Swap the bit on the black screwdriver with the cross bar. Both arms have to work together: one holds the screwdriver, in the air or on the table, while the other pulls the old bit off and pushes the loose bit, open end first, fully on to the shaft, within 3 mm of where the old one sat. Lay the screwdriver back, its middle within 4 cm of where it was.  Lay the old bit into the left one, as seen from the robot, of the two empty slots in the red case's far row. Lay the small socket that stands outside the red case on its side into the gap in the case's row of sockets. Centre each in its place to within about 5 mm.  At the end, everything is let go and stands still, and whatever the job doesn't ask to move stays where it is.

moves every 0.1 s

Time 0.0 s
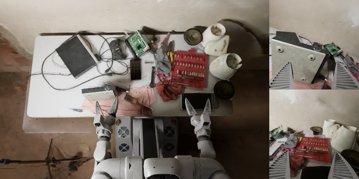C575 R596807322504538593600499497119e572763159 L462807320497540592595473515119e481762157

L493491491502504498479
L486482481504509496479
L483477477504511494491e478475487
L482476477504512493500e463476487
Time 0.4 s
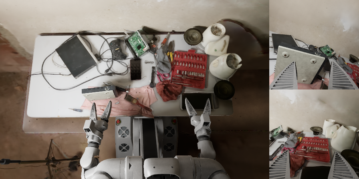C575 R596807322504538593600499497119e572763159 L456798312511534594594466501096e474756154

L482471484502516494489
L478463492501518493489
L484461516498518495470
L486464534496516497476e395498542
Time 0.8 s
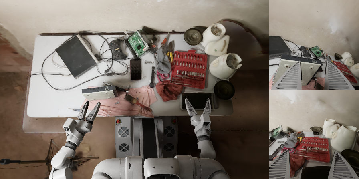C575 R596807322504538593600499497119e572763159 L446783312534532588588457481064e447753158

L496475539496512500481
L499486538495508502492
L500488536495506502500
L500492524498504502500
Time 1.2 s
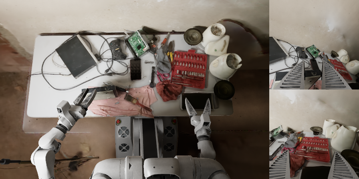C575 R596807322504538593600499497119e572763159 L445777327543538582587457475050e419749175

L502497524497503502500
L501501531494503501500
L503501536494504502500
L503500525496503502500
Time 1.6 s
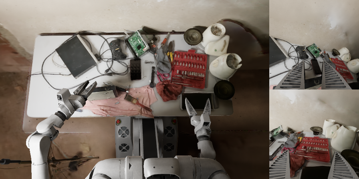C575 R596807322504538593600499497119e572763159 L445777338545544578587457475050e408743190

L504504524495503502500
L504512529492502502500
L505513533491502503500
L504507523494502502500
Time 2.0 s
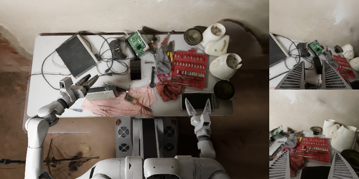C575 R596807322504538593600499497119e572763159 L446782349545553572587456477050e401734206

L504510522494502502500
L505518526491501502500
L506519530490501503500
L504511521493501503500
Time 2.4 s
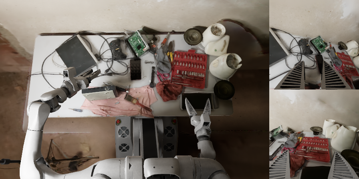C575 R596807322504538593600499497119e572763159 L447788359545562564588456481050e400726223

L504515519492500503500
L506525520489500503500
L506526522489500504500
L505511532490499505500e502511556
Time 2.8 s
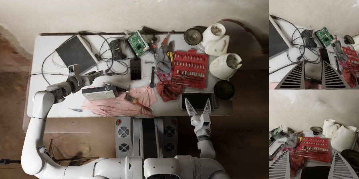C575 R596807322504538593600499497119e572763159 L449801361543572555589456488050e401724235

L505511539488497507500e503531570
L506508538489498506500e504531569
L517514537485499507500e509532581
L526520536482499509500e516526592
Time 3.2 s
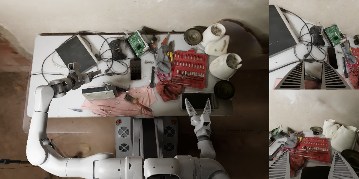C575 R596807322504538593600499497119e572763159 L444811364537579549590457501050e401732245

L532515534483501509500e518515589
L535516526482502510500e521503584
L532517518482501511500e523496576
L523507514487500509500e520489557
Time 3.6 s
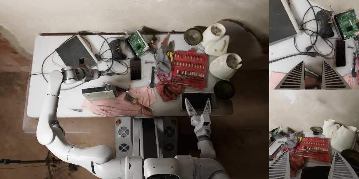C575 R596807322504538593600499497119e572763159 L452825366529591529594466511050e406737264

L515502509491498507500e515488537
L509506502493496504500
L507513494492496503500
L507515491492497503500e506484514
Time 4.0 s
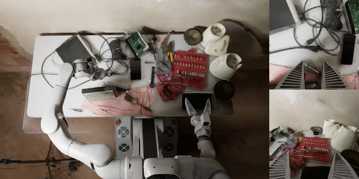C575 R596807322504538593600499497119e572763159 L456833362522596516595476519050e410733275

L504505497496497503500
L505502499497496502500
L505508493495497502500
L504505495496497502500
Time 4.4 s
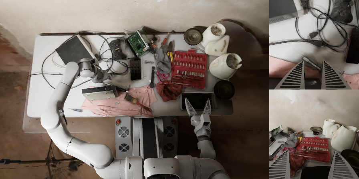C575 R596807322504538593600499497119e572763159 L458838358517598508595481525050e412729279

L503499501
L503500501499499501500
L504505495498499501500
L504504496498498501500
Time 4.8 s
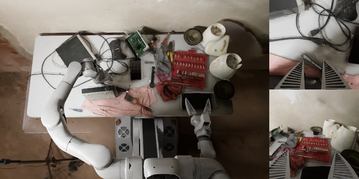C575 R596807322504538593600499497119e572763159 L458840356516599506595483528050e413727281

L502502498e503490505
L502500501499499500500
L504496504
L503501499499499500500
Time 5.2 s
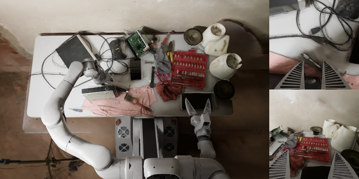C575 R596807322504538593600499497119e572763159 L459841356515599504594484530050e414724283

L502503496e504490505
L502504496498499501500e505487507
L504494506
L503496504
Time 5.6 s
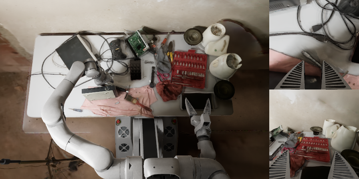C575 R596807322504538593600499497119e572763159 L459843354514599502594486531050e416722284

hold
hold
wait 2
L502511501
L503521501
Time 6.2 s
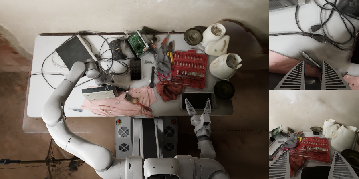C575 R596807322504538593600499497119e572763159 L460845355515599503594485531050e416722285

L501523499499500501496
L501518498e508500509
L503511502500494499490e503497504
L505498513502488497492
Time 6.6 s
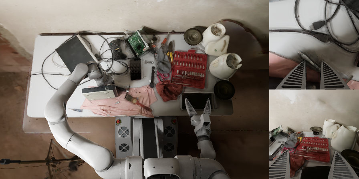C575 R596807322504538593600499497119e572763159 L461851355515599503592485536039e418724287

L506498510501485495490
L504501507500485495494
L504503506500485495492
L505503506501486495495
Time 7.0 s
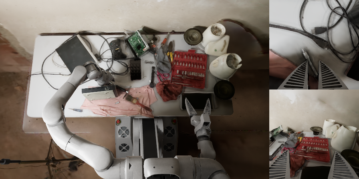C575 R596807322504538593600499497119e572763159 L463850359521597508581478555027e416724284

L503503503500491497500
L502503502500492497491
L503503503500491497491
L503503502500491497500
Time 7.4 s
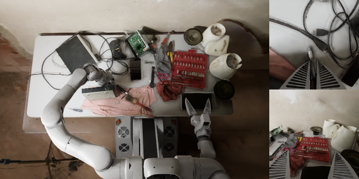C575 R596807322504538593600499497119e572763159 L465851361524596512572474564016e414725282

L503502502500493498500
L502504501500496499500
L502504500
L501503499
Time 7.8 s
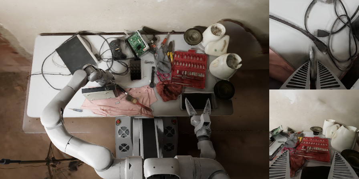C575 R596807322504538593600499497119e572763159 L465852361525596513568473568016e414726282

L501502499
L501502499499500499484
L501502499499500499484
L502501499
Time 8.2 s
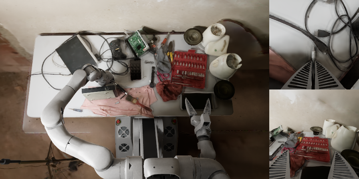C575 R596807322504538593600499497119e572763159 L465852361525596513568473568005e414726282

L502501499
hold
hold
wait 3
R493503513501497503491 L500493500
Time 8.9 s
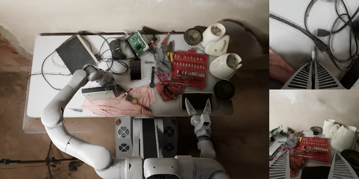C575 R596808323503538593600500497116e572765160 L465852361526596512568473568005e414726282

R485507526502493506491 L501487501501500500496
R482507533504491507500 L501482503
R490502521503495504500 L499487504
R490501521501495505495 L504484510504502500496
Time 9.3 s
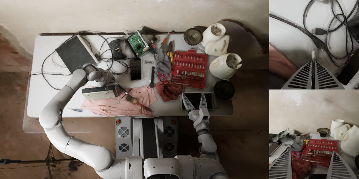C575 R590811332491535593599507507108e576778169 L467848361526596513568472567005e413724281

R484504527501493507495 L509479514506504499496
R482504534502492507500 L510475516507506499496
R489501522501495504500e514523524 L505484511505504500496
R489499522500495504489e515522527 L507483512505504499496
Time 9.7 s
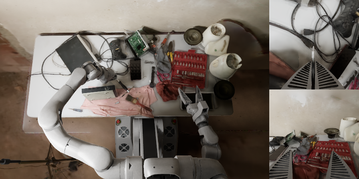C575 R584812342480533592597516516101e581790181 L471841365529594518572467561005e412722280

R483501527499492506489 L511478514507506498496
R480500532499491507500 L513474517509507497496
R489498521500495504500 L508483511505504498496
R488497521499495504488 L507487507504505498496
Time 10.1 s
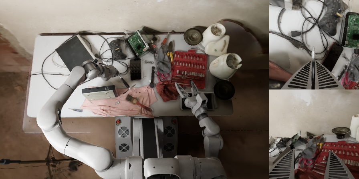C575 R577813351468533589594524525089e586798195 L475834369534591523575459552005e412721279

R480499525497493506488 L511485507506507496496
R478496531497492507495 L512483508507508495496
R487495520499495504500 L505490505504505497496
R485495517498496503485 L504493502504505497496
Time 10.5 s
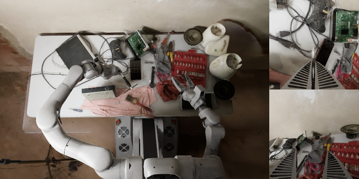C575 R570813359459534584590532531075e588804210 L480829371542587525577451542005e412720279

R474498519495494505485 L508493501505507496496
R469496523494493506495 L509493499505508495496
R482495516497496504500 L504496499503505497496
R480494512497497503484 L504497498503505497496
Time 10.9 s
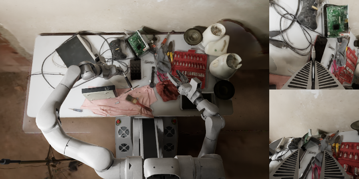C575 R561813366451537579585539535059e588806225 L484826370550583526577444532005e411721278

R469498510493496504484 L507495498505507495496
R463495511492496505493 L508495496505508494496
R477494508496498503500e498499523 L503498497503505497496
R475494505496497504484e498498519 L504498497503505498496
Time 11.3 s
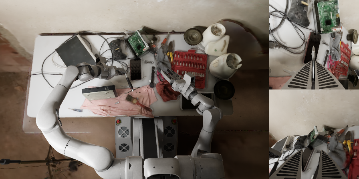C575 R549813368445541573581547534042e584806236 L488825369558578525575437521005e411722278

R471499503494497504484 L508495496504507496496
R462496502493496506493 L510494494504509494496
R478497502496497503500e512498515 L505497497503505497496
R481499501495498502500e509498514 L505498496502505498496
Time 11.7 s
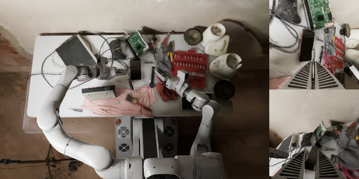C575 R537812368440544567577555533029e584805244 L491822367565573523573432511005e412723279

R471498499493498504500 L508495496504507496496
R465497498492497505500 L510494494504508495496
R477497499496497504500e503498510 L505498496502505497496
R479497498496498503500e499498508 L505497496501504498496
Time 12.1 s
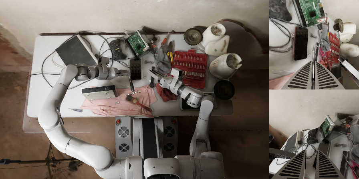C575 R526812367435546560572562530029e583804249 L495820365571568520569428502005e412724280

R472497496493498504500 L507495495502506497496
R466495495493498505500 L508495495503507496496
R475495497496498504500e500499505 L505498496502505498496
R479496497497498503500e512501502 L504498496501503498496
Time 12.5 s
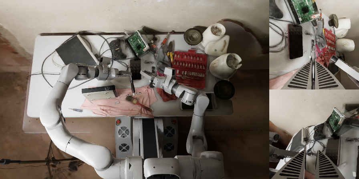C575 R514811365431547555568569527029e579803252 L498818363575564516565425494005e414725282

R487500499497500501500 L504497496502503498496
R485498498497499502500 L503499496502503499496
R486497498497499502500e511500503 L502499497501502499496
R488497499498499502500e518500502 L501499498501502499496
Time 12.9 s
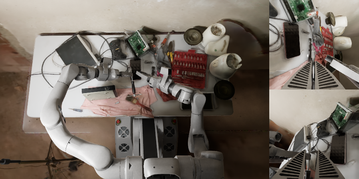C575 R508811363429548551566571525029e582803253 L499818361577562514563423491005e414725282

R496500501498500501500 L501499499
R495499499 L501499499501501499496
R494498499e516500501 L501499499
R493498499499500501500e521499502 L500500499
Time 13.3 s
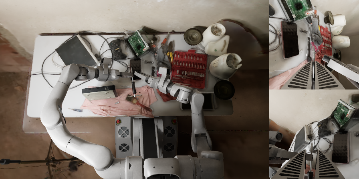C575 R506811363428548550565573523029e586803253 L500817360578561513562422490005e414726282

R498499501 L500499500501501500496
R496498500499500500500 L500499501
R495498499e511498504
R497498500e512499503
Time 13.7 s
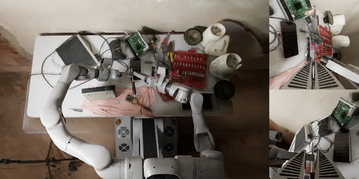C575 R504811362428549550565573522029e590803254 L500817360579560513562422489005e414726282

R502499502
R499498500
R498498500
R498498500
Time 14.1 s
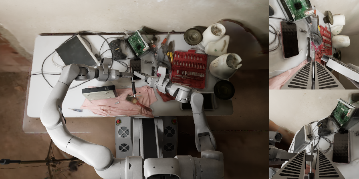C575 R505810363428549550565573522029e591803254 L500817360579560513562422489005e414726282

hold
hold
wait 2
R494504504
R490508508500499501500
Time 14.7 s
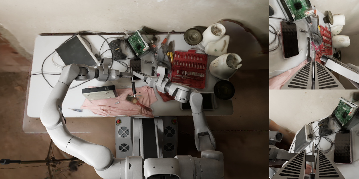C575 R502811363427548549564573523029e591803255 L500817360579561513562422489005e414726282

R491508511
R493507509
R494505507
R496505506
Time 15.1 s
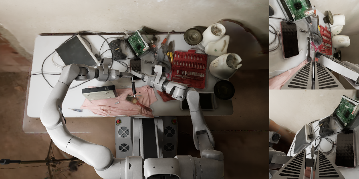C575 R499814366427548549563574523029e589802257 L500817360578561513562422488005e414726282

R497504506
R498503504
R498503504500500499493
R497503504500500499493e502498504
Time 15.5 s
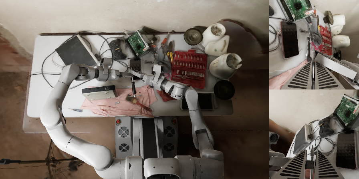C575 R497815367427548548563574523024e588802257 L500817360578561513562422488005e414726282

R497503505
R499504505
R501503503
R501502502
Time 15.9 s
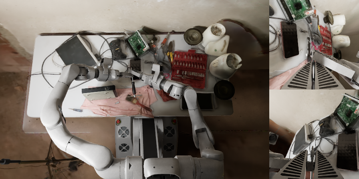C575 R496815368427548548563574523022e589801258 L500817360578561513562422488005e414725282

R501501502500501500478
R501501502500501500478
R500500500500500500492
R500500500500500500492
R500501500500500500492
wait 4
R500499504
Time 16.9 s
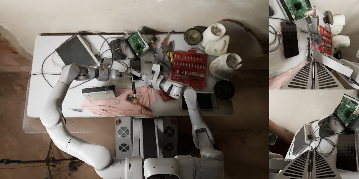C575 R497816369427548549564574523009e589801259 L500817360578561513562422488005e414725282

R499498509
R503497516500500498492
R507498521500500497492
R518499521500501494492
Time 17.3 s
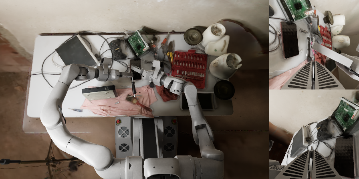C575 R499816375429550549566572522009e588799264 L500817360578561513562422488005e414725282

R527501519499502491492
R533502519499502491492
R534502519499502491492
R535502519499503490492
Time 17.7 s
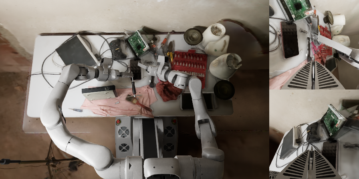C575 R511818382437560549575563518009e592795272 L500817360578561513562422488005e414725282

R535501519499503490492e520485519
R535500518499503491492e525484519
R540501520499504490492
R539500519499504490492
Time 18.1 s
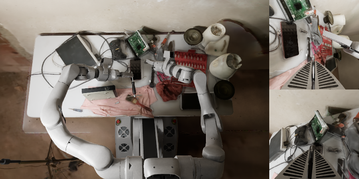C575 R525819388448569550584553514009e599789279 L500817360578561513562422488005e414725282

R536500516499503490492
R536501514498503490492e524480515
R535500514498503491492e528478514
R545497520500505490492
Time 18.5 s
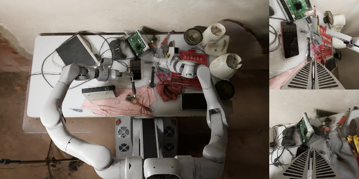C575 R538821393459576550590542509009e606782284 L500817360578561513562422488005e414725282

R542498517500505490492
R537500512499504491492
R537500511498504491492e524476510
R542498515499505491492e525474510
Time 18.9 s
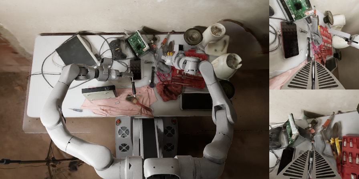C575 R552824397472582549595530504009e612775288 L500817360578561513562422488005e414725282

R545495518500505491492
R541499514500505492492
R538504510499504491492e512483506
R539506510499504491492e511482506
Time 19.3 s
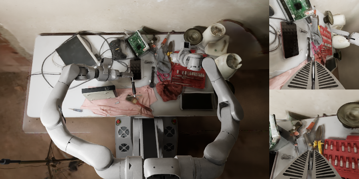C575 R567827401485586549598518499009e616769290 L500817360578561513562422488005e414725282

R537506511499505492492
R534513509499505492492
R530517507499504493492
R519511504499502496492e507491502
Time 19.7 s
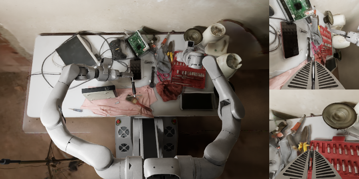C575 R579833403496588547599508494009e617767292 L500817360578561513562422488005e414725282

R514509503499502496492e508490502
R518504507501503496492
R515505505500503497492
R514507503500502497492
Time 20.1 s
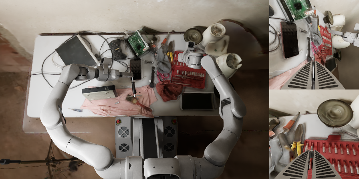C575 R584837404500588547600504491009e619765292 L500817360578561513562422488005e414725282

R511506503500502497492
R509505502e505493501
R508504502e507491501
R509497505501502498492
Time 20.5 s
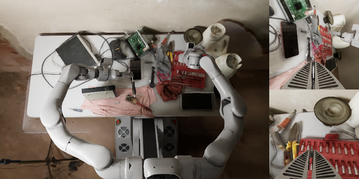C575 R587840404503589546599501490009e619763292 L500817360578561513562422488005e414725282

R507499504
R505502502
R506502502500501499492
R506501501e504493501
